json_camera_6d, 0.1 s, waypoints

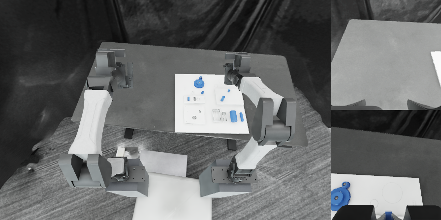R 322 -155 956, 3 -34 94, 100 -4 -5, 9. L -188 -118 791, 2 -35 94, 100 3 -1, 74. Camera 871, -1 -47 -88
{"right": {"position": [0.322, -0.155, 0.956], "rotation": [-0.055, -0.939, -0.339, 0.998, -0.041, -0.048], "gripper": 0.009}, "left": {"position": [-0.188, -0.118, 0.791], "rotation": [0.022, -0.935, -0.353, 1.000, 0.028, -0.012], "gripper": 0.074}}

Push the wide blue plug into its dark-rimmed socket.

{"right": {"position": [0.270, -0.138, 0.938], "rotation": [-0.026, -0.930, -0.367, 0.999, -0.012, -0.042], "gripper": 0.000}, "left": {"position": [-0.188, -0.118, 0.791], "rotation": [0.022, -0.936, -0.352, 1.000, 0.028, -0.012], "gripper": 0.074}}
